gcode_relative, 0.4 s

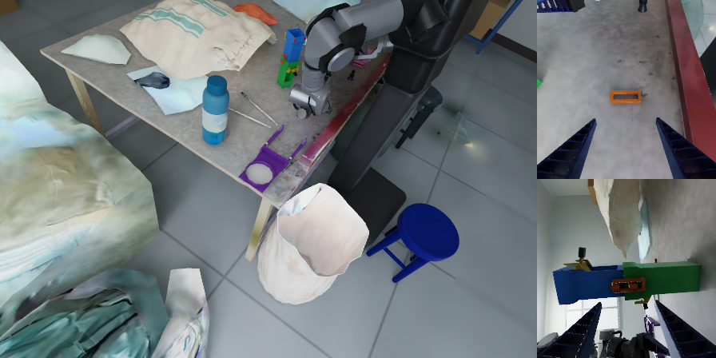R 354 80 135, 46 89 -5, -3 -5 -100, 68. L 176 193 47, 20 -78 -59, -97 -25 0, 77. Camera -246 1158 868, 29 -51 -81, -72 -67 17

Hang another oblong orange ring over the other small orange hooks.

T1 G91 G1 X0.0 Y0.0 Z0.0 A0.0 B0.0 C0.0 S68.9
T2 G91 G1 X6.9 Y-25.6 Z-17.5 A-0.1 B0.0 C-0.1 S77.5
